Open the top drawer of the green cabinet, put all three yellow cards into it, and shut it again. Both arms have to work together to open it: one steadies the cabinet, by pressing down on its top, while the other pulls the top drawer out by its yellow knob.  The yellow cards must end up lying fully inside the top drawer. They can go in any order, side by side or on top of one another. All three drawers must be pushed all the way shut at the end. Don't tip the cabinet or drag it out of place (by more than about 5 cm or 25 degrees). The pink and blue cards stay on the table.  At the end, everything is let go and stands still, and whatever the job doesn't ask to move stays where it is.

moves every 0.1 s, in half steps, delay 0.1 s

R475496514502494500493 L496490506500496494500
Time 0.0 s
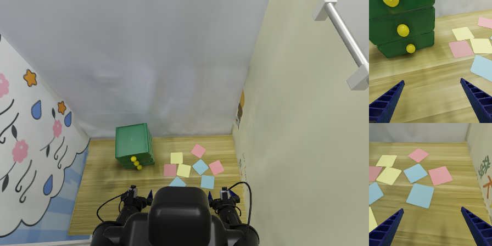C561 R541791303488559580599502514104e558728187 L436791305514558580599498484103e418728187

R450492530502490502493 L489482511503494488500
R420484546504484504485 L483474519503492484492
R404478557508478505488 L480470523503490482492
R391472564508476505482 L480464527505490480489
R389474562508476505487 L478462526506490478493
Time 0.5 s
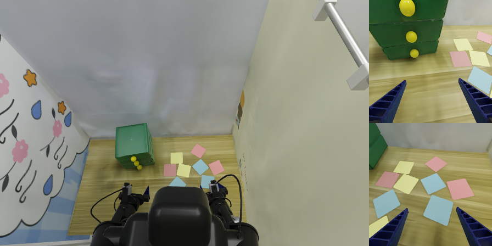C561 R524787313476556579596503527084e557737195 L433785309516555582598484491095e414728188

R387466564508474507480e511560595 L478460526506488478490
R389468562506474504486e516556609 L478460526506488478493
R391460564510472503479 L478462526506488478491e471498512
R391458562508472505485 L476462528505488480493
R393454560508472505478 L480462529504490478490
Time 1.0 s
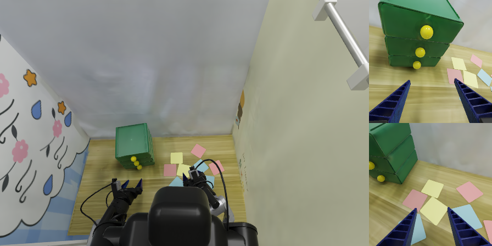C561 R495779329455550574587505549052e557751221 L427776315517547586593464502080e408728191

R393448560510472505485e506514635 L480464531504490478493
R397444559508472507477e514500643 L481468535506488478491
R402442557510468505483 L483474539506488478493
R404440557510468503480 L487484539503490480491
R403440559510470503488 L489490539503490482494
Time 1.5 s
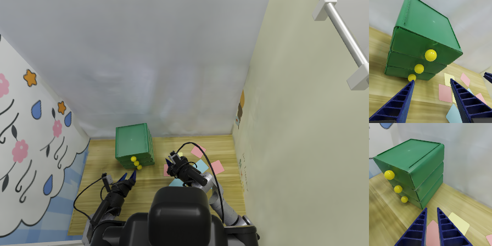C561 R467765344433542562570506572016e556752255 L423768324517540590583445509065e405731195

R397450561510468507495e486446631 L496496534503492484494
R395466561510466507500e487432627 L500502530503492486500
R410498552510468501500 L500504522501494488500
R419514542508472503500 L503506516501496490500
R440524528504480502500 L501504508
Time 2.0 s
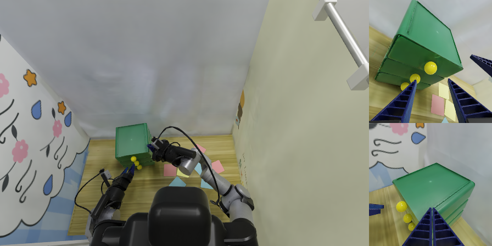C561 R441756357415533541544502590004e550740284 L422767331516536592574434513058e407738201

R460522521504486500500 L504500502
R479516509502492500500e490476523
R496506506e503486514
hold
hold
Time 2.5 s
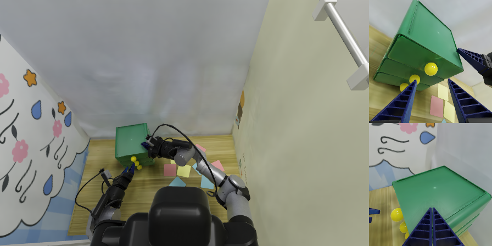C561 R433759360411531534535500594004e546733291 L422768332516536592573433513058e408739202

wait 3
R500502500 L500502504
R500506500 L499504510
R500508500 L499506512
R500508500 L501506508
R498508498e507490509 L501506508500500500494
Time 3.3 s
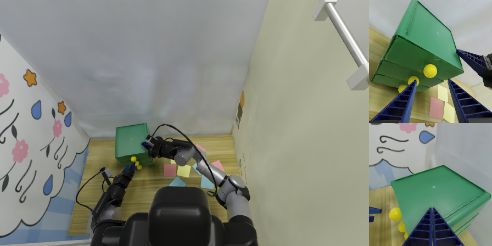C561 R434760360411531534536500593004e546733292 L422768334516535592573433513058e408740204

R498510498e509490509 L499506510500500500494
R502510500 L499506510
R500506498 L499506508
R500506500 L499506508
R500508500 L499506510
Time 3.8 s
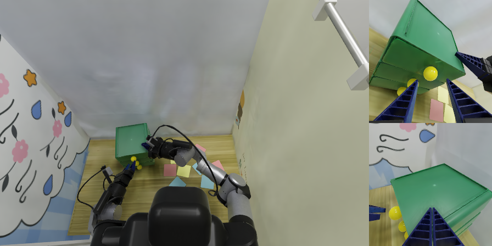C561 R433761360411531534536500593004e546731293 L422769336516535592573433513053e408742206

R500508498 L501506510
R498506496e506492506 L501504510e489502511
R498506496e507490509 L499504510500500500495e487500511
R500508498 L499504510500500502495
R502510498 L499506510
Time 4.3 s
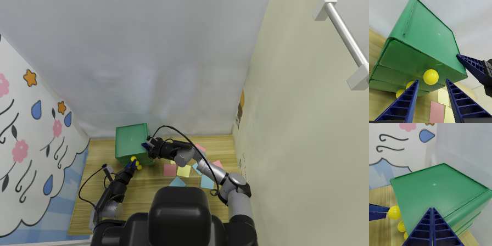C561 R433762360411530534536500593004e547730293 L422770339516536592573433513049e407743209

R502512498 L501504508
R502514498 L499506508
R502516498 L499506510
R502518498 L499506510
R500500500500500500500 L500500500
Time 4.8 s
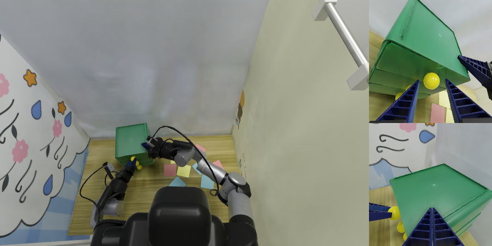C561 R433762360411530534536500593004e547730293 L423771341516536592574434513048e407744211

L500500500
hold
hold
hold
hold
R500506500 L498504502500500500471
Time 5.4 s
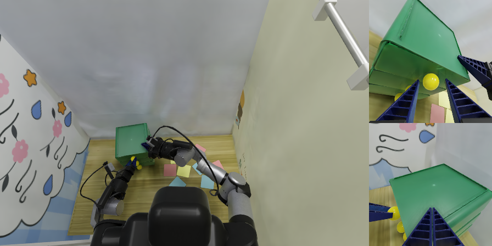C561 R433762360411530534536500593004e547730293 L423771342516536592573433513048e407745211

R500510500 L496506502500500500471
R500510500 L498502502500500500484
R500510500 L500502502500500500490
R500510498 L503502488500500500490
R500510498 L504500474500500500490
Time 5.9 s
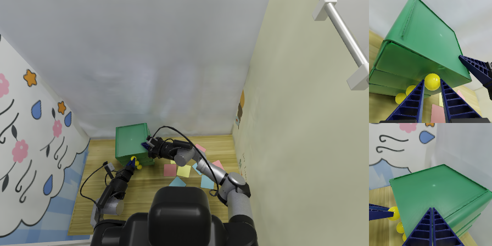C561 R433762361411529534536499593004e546730293 L422771342516536592573433513030e407744210

R502510498e506490506 L510502449
R502510498e505490508 L513502431
R502510498 L516502415
R502508498 L517502405
R502508498 L516502411
